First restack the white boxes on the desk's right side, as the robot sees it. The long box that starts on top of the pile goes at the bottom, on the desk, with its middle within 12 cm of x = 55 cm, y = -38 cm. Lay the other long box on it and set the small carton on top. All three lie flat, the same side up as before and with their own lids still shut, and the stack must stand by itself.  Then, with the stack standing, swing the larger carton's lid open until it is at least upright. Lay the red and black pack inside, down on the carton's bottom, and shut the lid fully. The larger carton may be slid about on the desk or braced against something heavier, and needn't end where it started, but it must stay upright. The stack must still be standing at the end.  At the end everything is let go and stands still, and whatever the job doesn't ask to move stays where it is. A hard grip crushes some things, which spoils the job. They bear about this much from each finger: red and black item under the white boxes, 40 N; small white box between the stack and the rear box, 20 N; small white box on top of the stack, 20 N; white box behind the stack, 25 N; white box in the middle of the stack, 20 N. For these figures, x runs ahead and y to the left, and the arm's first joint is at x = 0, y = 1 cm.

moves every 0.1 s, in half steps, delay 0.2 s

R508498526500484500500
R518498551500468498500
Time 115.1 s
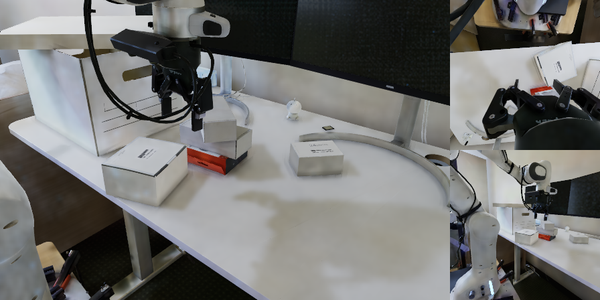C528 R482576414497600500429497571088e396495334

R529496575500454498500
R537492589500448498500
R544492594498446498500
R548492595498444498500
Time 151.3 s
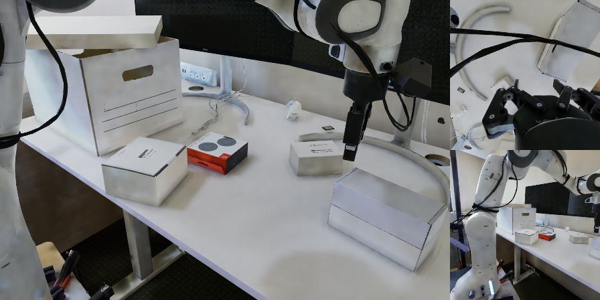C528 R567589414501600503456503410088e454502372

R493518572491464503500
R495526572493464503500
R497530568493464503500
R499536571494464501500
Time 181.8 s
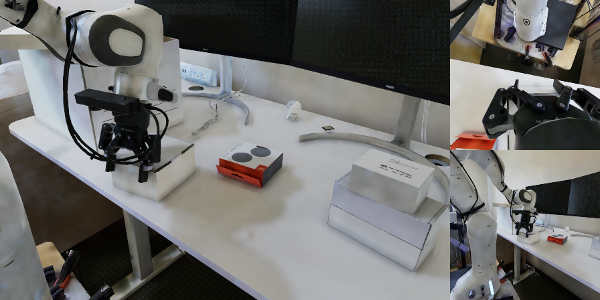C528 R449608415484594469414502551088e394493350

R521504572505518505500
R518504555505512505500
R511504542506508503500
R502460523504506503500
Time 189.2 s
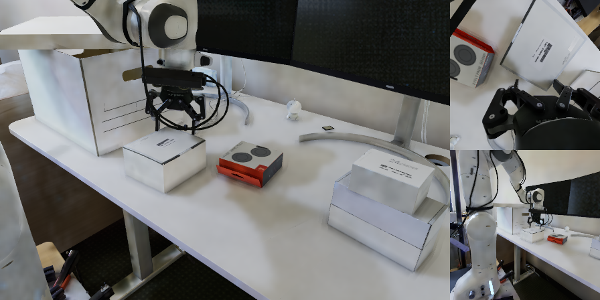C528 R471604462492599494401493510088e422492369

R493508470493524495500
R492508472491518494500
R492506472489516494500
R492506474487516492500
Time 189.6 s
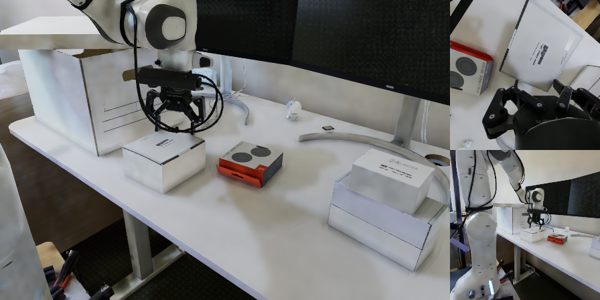C528 R471603460492600495402494521088e420492368

R492506474487516492500
R490506474485514492500
R488506474485514494500
R488506474483514493500
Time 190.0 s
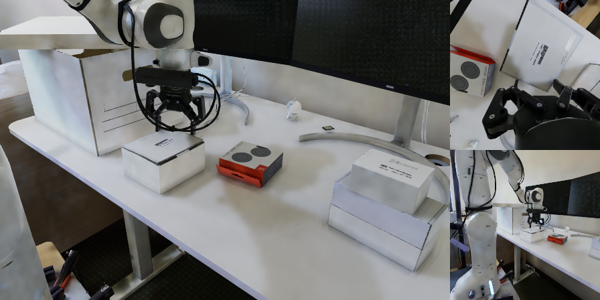C528 R472603459495600493403497525088e419491368

R486506473483516493500
R486504473481516493500
R484504475481516495500
R484504475481514495500
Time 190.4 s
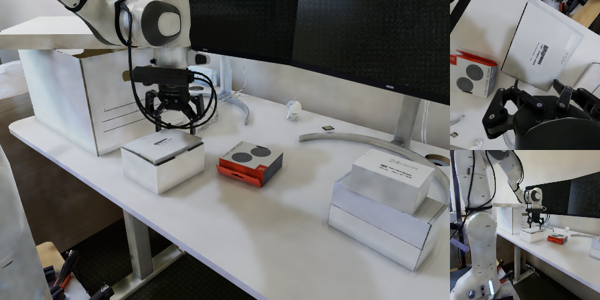C528 R472603458499600490404502529088e418491367

R483504477480514497500
R483504479480514497500
R483504479480514497500
R485504481480514497500
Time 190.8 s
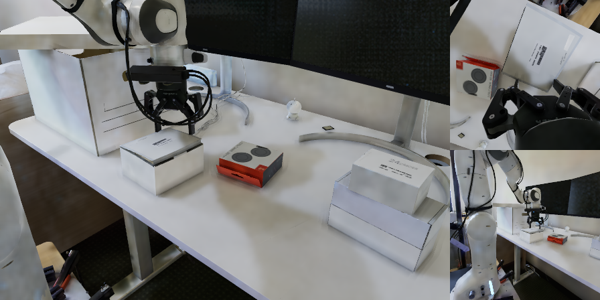C528 R472602457502599486406506532088e418491368

R484504483480512497500
R489500490484510497500
R495496495486510500500
R502482502488508500500
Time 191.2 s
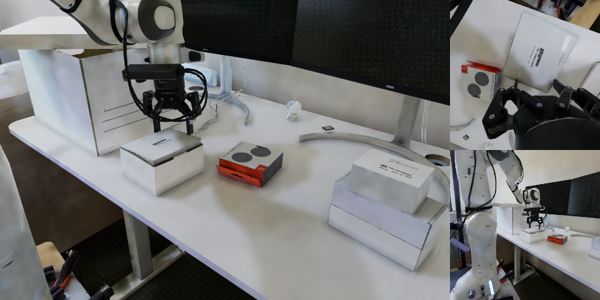C528 R471602456504598482407511535088e418492368

R507468507490508500500
R527464506482518509476
R544462503477528519476
R562466502471536528460
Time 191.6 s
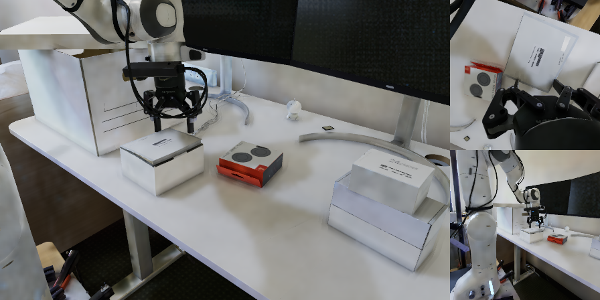C528 R472600456504598479407512536087e421492370

R574474506469538531466
R578480508468540535460
R571482513468538533463
R552482516476532526473
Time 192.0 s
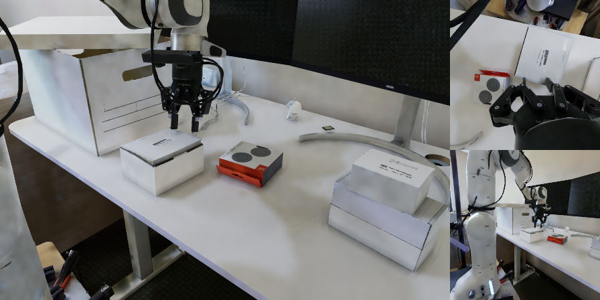C528 R479596453490594468412507547050e431495375

R542484515474532524467
R533484509474532524477
R523482508477526519486
R511488510481522517495
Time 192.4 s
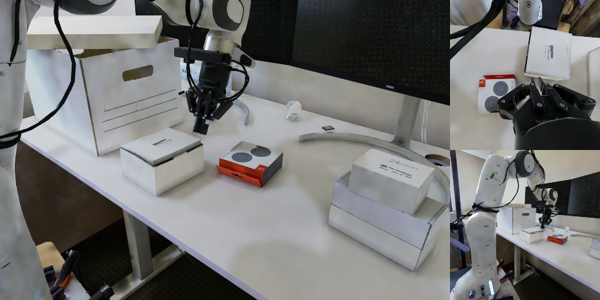C528 R488597453472587459419501558010e447503384

R499492508485520516500
R491492507486520514500
R487492506488518512500
R485490506488518512500
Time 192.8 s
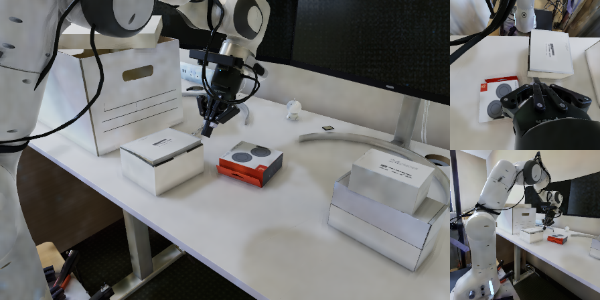C528 R491599452462581455424500565001e455509388

R483490505488518512500
R485488506488516512500
R489484506491514509500
R491478509493512507500
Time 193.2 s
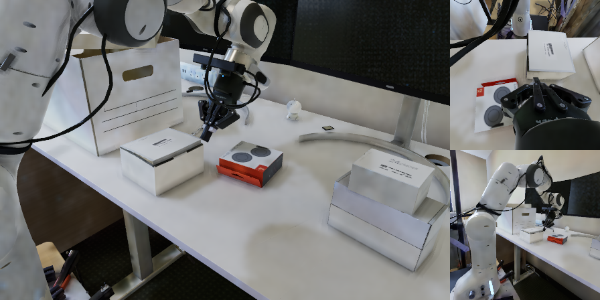C528 R490601451457577454427500568000e458512390

R490474511495510505500
R490472511495508503500
R491472509495508503500
R493476507498506502500
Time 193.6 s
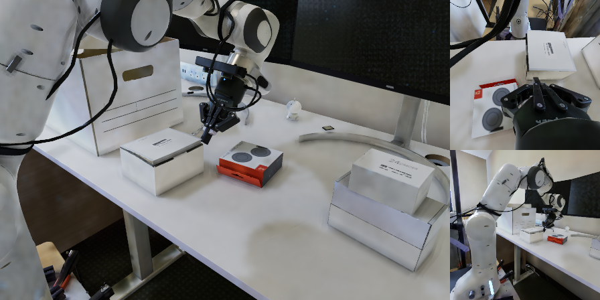C528 R489602451454576453429500570000e460513391

R495486505
R498494502
hold
hold
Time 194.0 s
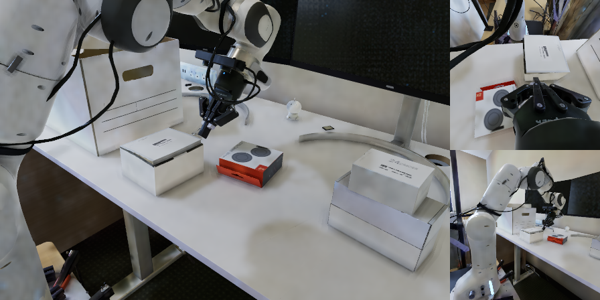C528 R489599452452575454431500572000e460514391

hold
hold
hold
hold
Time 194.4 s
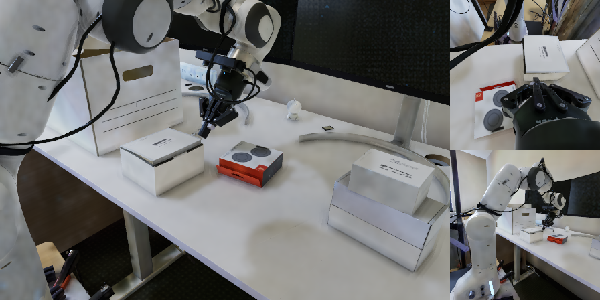C528 R488599452452574454431500572000e460514391

hold
R497506493500496500500
R496510489500492500500
R496514485500488500500
R493514481500488500500
R492512476500490500500
R492510474500490498500
R496506477502490498500
R496504477502490498500
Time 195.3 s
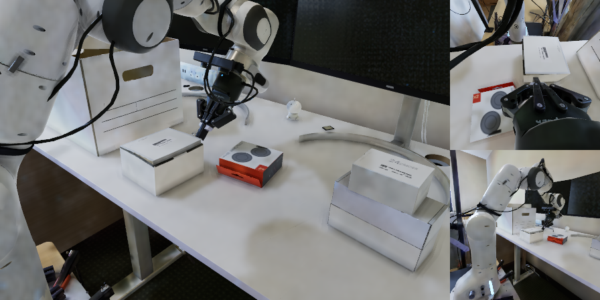C528 R487600452451573452430500572000e460514391

R499502480505492497500
R501502482505492497500
R501502482505492497500
R503504484505492497500
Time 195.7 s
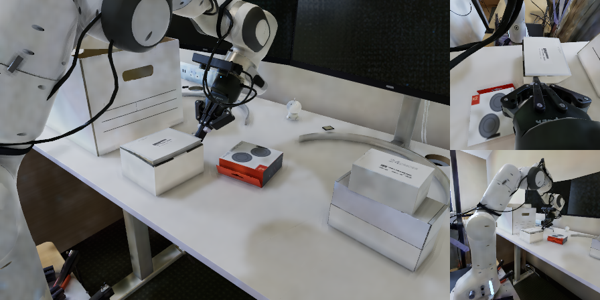C528 R486600451451573452430500571000e459513391

R503504484503494496500
R502504486
R501504492
R501502496
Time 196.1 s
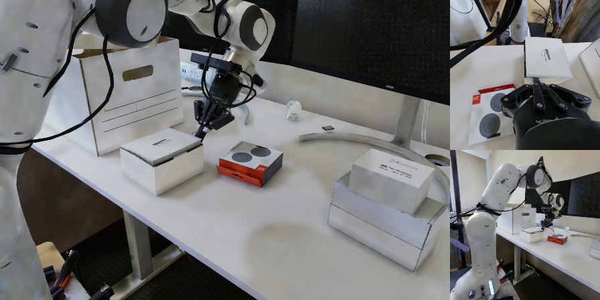C528 R486600449453574451428500569000e458512390

hold
hold
hold
hold
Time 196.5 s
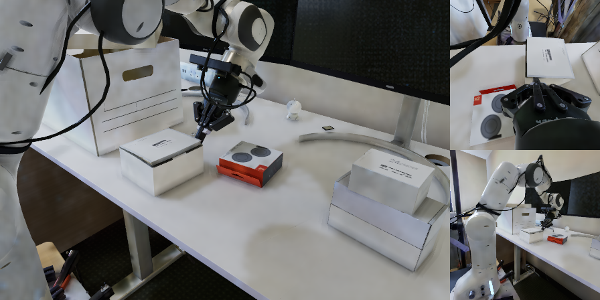C528 R486601448454574451427500569000e457511389

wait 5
R500496500
R499492496500504500500
R497484493
R493476493
R491476494
R488480496
R486484496
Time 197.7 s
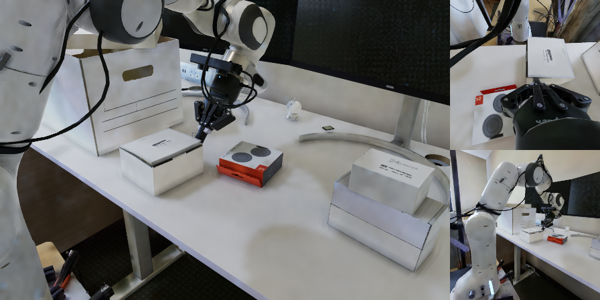C528 R487600448454575452428500569000e457511389

R487488494
R487490494
R487490494
R489492494
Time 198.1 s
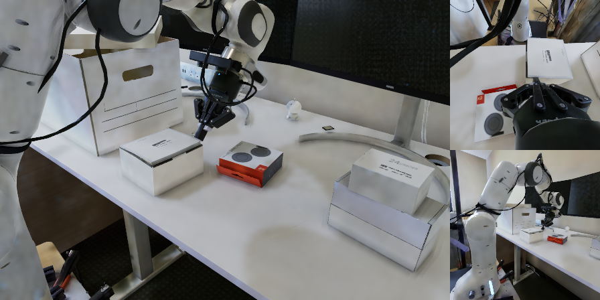C528 R487599448455575452428500569000e457510388

R491494494
R494496497
R496498497
hold
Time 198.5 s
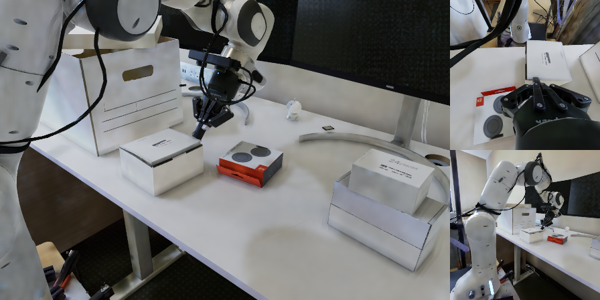C528 R485598448454574452428500569000e456510388

hold
hold
hold
hold
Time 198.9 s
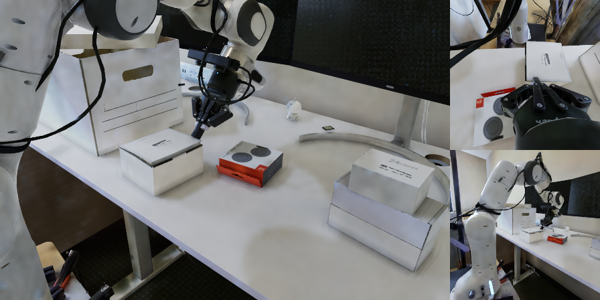C528 R485597447453574452428500570000e456509388

R497480504506494499521
R493458507511490496521
R486460514522480491530
R477470517532470489520
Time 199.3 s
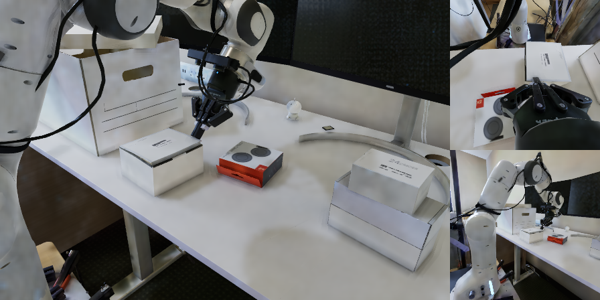C528 R485597448454575452428500570007e455508387

R471488520539464486522
R469500515541462484512
R470506511541462484522
R472506510541462484513
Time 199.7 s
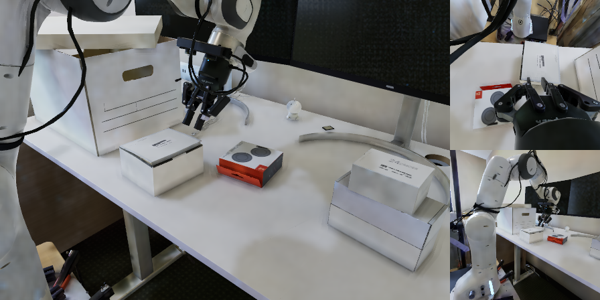C528 R482592451462583459421495562037e448503383

R474506510541462484522
R474506510541460482514
R483504503529470486511
R485504504527472486515
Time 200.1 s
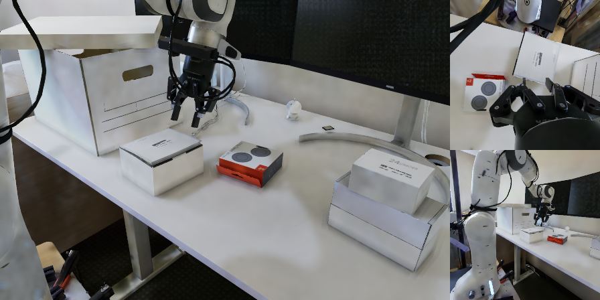C528 R477592455474592471412490547059e436496377

R489504508526472488512
R490506513528472488510
R493504509520476491500
R493504509520478491510
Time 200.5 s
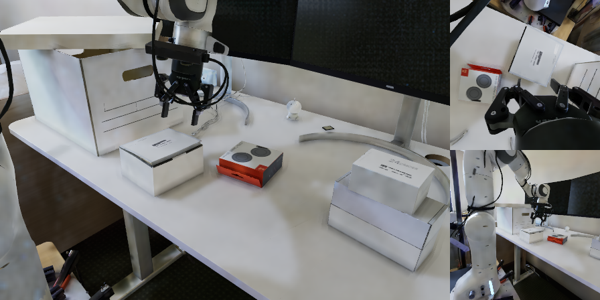C528 R474592455482596480407490537078e426493371

R492506513520476491510
R489508517522474489509
R490506515520476491500
R492504513515480492500
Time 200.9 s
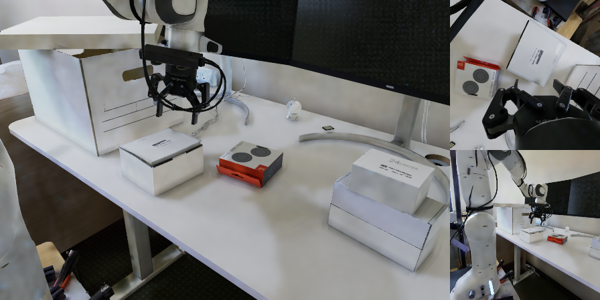C528 R473593456487598487405491529088e420492368

R496500512509484493500
R498500512507486495500
R500500514507488497500
R499500516505488497500
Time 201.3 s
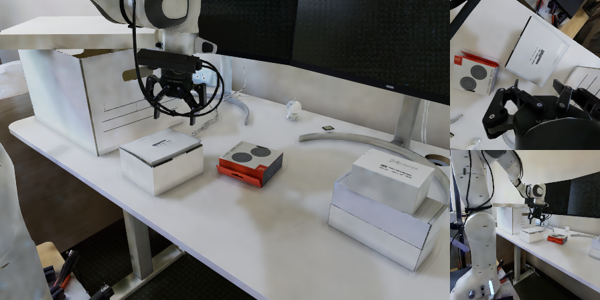C528 R471593456490599492403492525088e416491366

R500500512504490499500
R499500508502494498500
R501500504
hold
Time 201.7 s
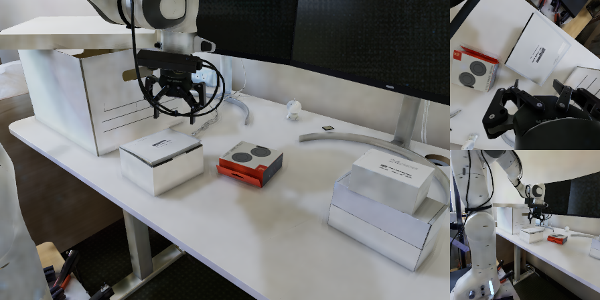C528 R471593458491599494402492520088e415491365

hold
hold
R500518500
R500534498
R500538498
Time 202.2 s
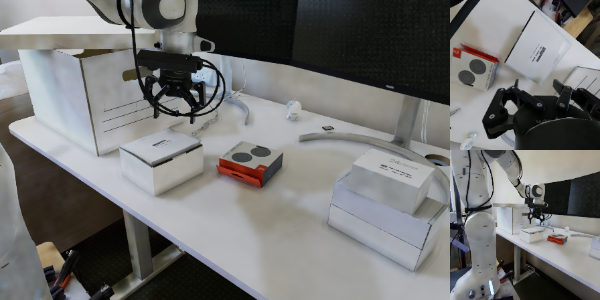C528 R471594458491599494402493519088e415491365

R498540500
R500538502
R500530502
R502526502
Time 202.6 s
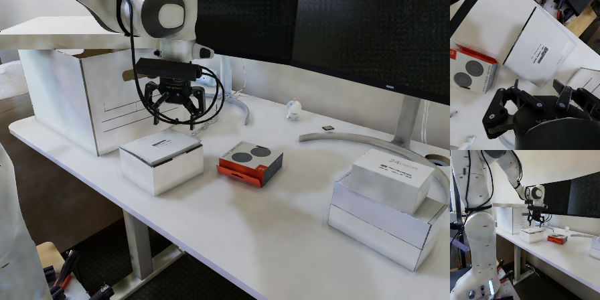C528 R471598457492599494402493519088e416491366

R502524502
R502518502
R502516502
R501516504
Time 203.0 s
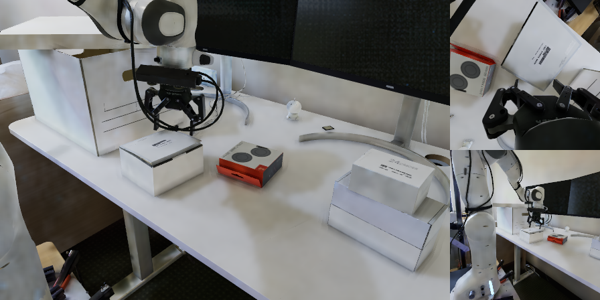C528 R471601457491599495402493519088e417491366

R504516503
R504514503
R506516501
R506516499
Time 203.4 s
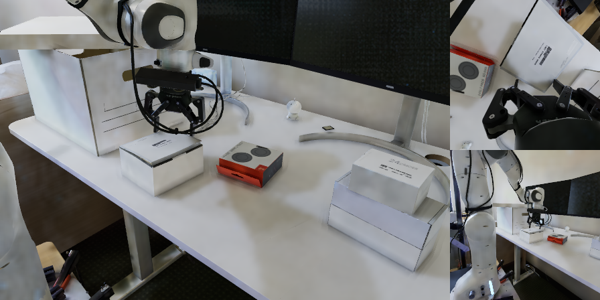C528 R471603457491599495402492519088e417491367

R506512501
R506510501
R506510501
R506510501
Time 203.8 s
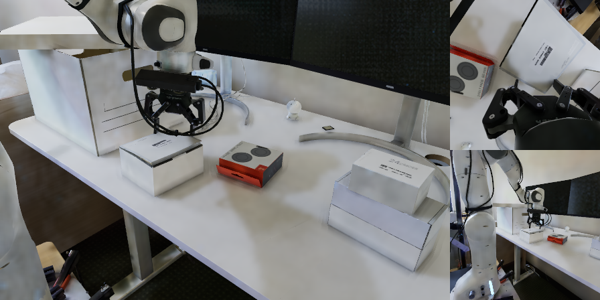C528 R471604457491599495402492519088e417491367

R506510501
R506510501
R506510501
R506510501
R506510501
R506510501
R506510501
R506510501
R506510501
R505510497498508500500
R501510492498514500500
R500510488498520500500
R496510485498524500500
R497510483496522499500
R497508483494520497500
R497508483492516497500
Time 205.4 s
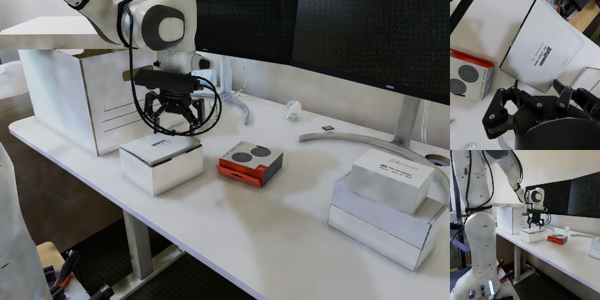C528 R471604457492600495403493524088e417491367

R497508481491516494500
R497506479489514492500
R497506479487514492500
R496506477485514494500
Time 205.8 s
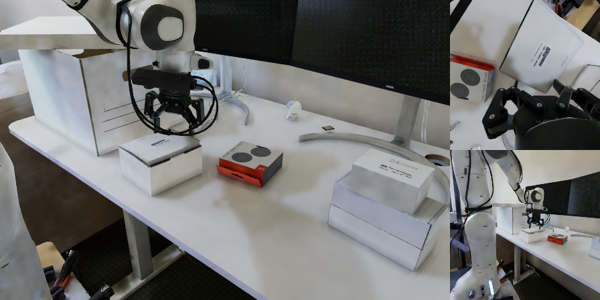C528 R471603456493600494404495529088e416491366

R496506477485514494500
R494506477485516496500
R494506475485516496500
R492506474483516495500
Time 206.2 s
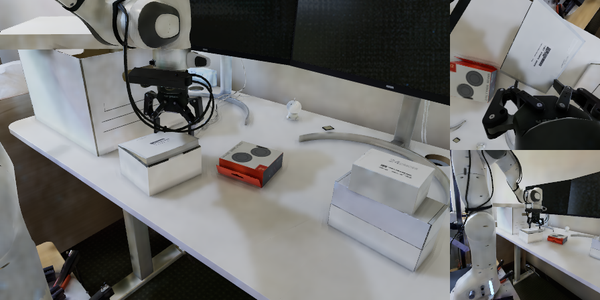C528 R471603456497600491405500532088e416491366

R492506476483514495500
R490506476482514497500
R490506476482514497500
R490506476482516499500
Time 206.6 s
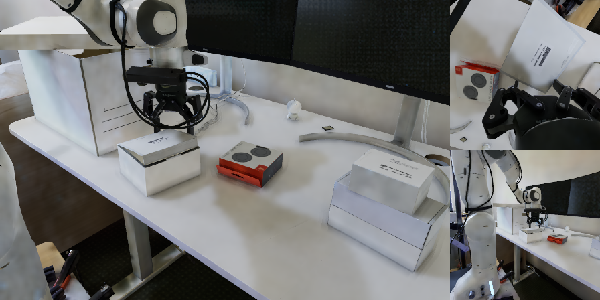C528 R471602455501599488407505536088e416491367

R489506478482516499500
R487506478482516499500
R487504480482514499500
R492500485484512499500
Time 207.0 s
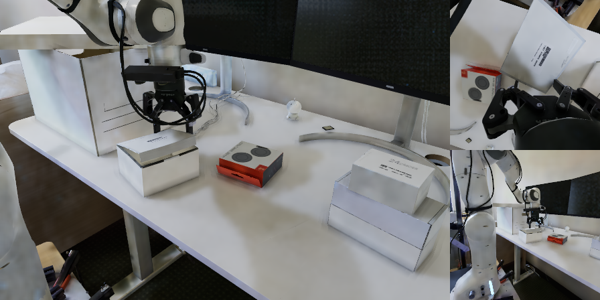C528 R471602454503599484408509539088e416491367

R498496489488510502500
R505482495489510502500
R510468500491510503500
R527464496486518510481
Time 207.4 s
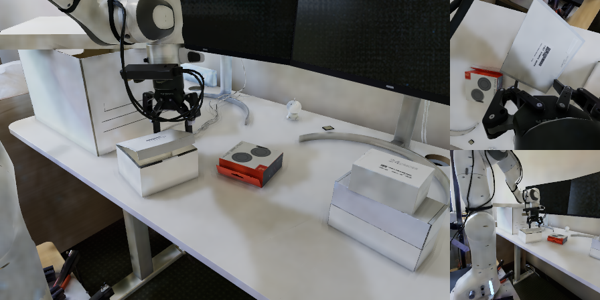C528 R471601454504598480409512540088e417491368

R540462490481526519481
R553466488478534525464
R558470489475538528474
R560474491475538530463
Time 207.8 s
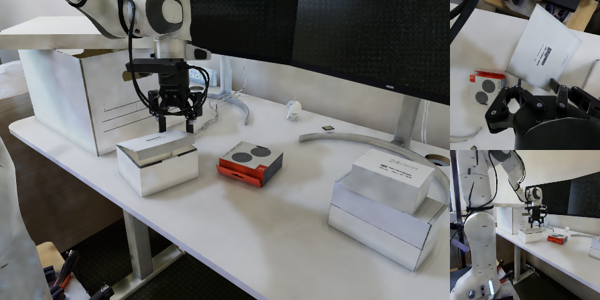C528 R474599452498597475411510545071e422492370

R558474493475538532474
R556472495475538532464
R553470496475536530474
R538470502480528523483
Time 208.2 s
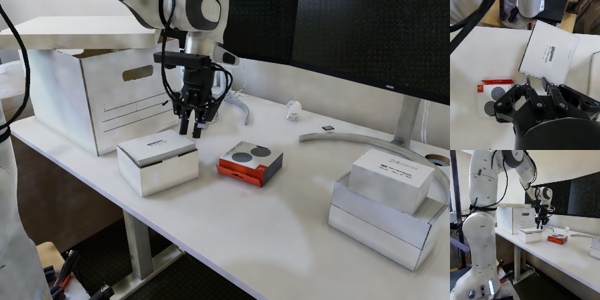C528 R482597449480592466419504559032e436496376

R526478502482530523484
R514482498480532525490
R504480499484526522492
R496484501487522520500
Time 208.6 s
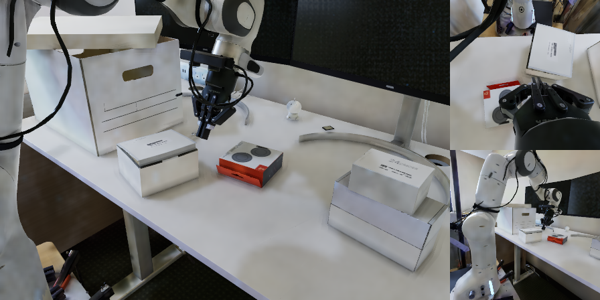C528 R489598447465586462428501569004e449502381

R489484504489518517500
R483484503490518515500
R484484501490518515500
R484482499490518515500
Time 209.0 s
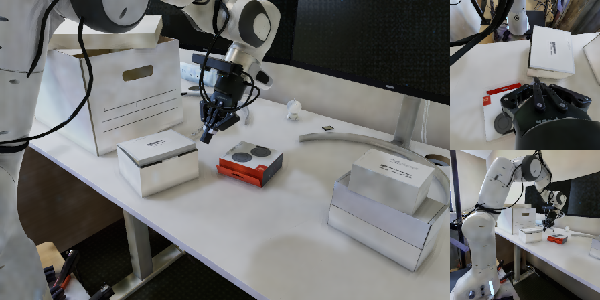C528 R490600446456580460433501575000e455507383

R486482500490518515500
R488478502492514511500
R489474504494512509500
R491468505497508506500
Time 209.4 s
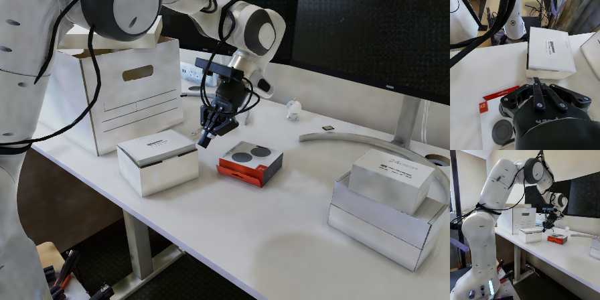C528 R489603446450577460438501578000e458509384

R491466505497508506500
R491464503497508506500
R489464502497508506500
R494470501497506504500
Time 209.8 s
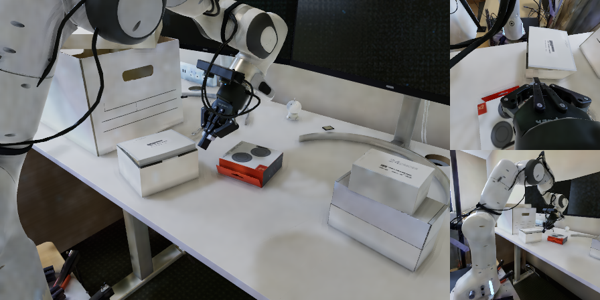C528 R489603446449576460439500579000e459510384

R496480501
R498490500
R496498499
R498500498
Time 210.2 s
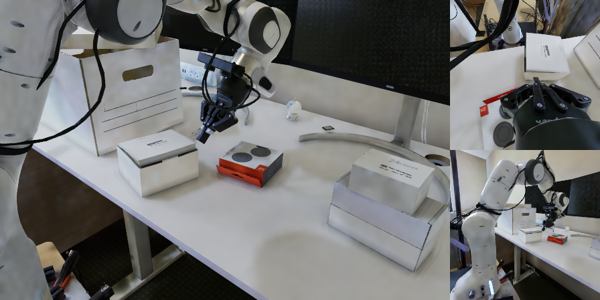C528 R488599447446574461441500581000e459510384

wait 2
R493506493
R492510487
R489512482500502500500
R491512482
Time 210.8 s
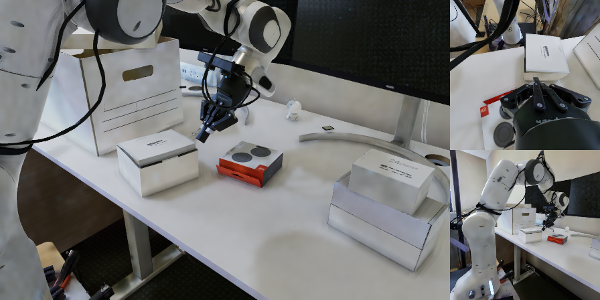C528 R488599446446574461441500581000e459510385

R487510482
R485506481
R482506483
R486506484
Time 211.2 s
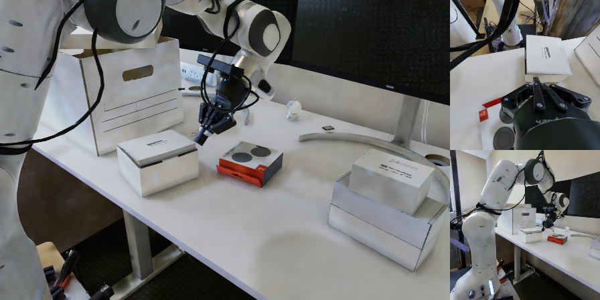C528 R486600445444573460442500581000e459509384

R488506486505500495500
R494508489505500495500
R497508491505500497500
R499510494505500497500
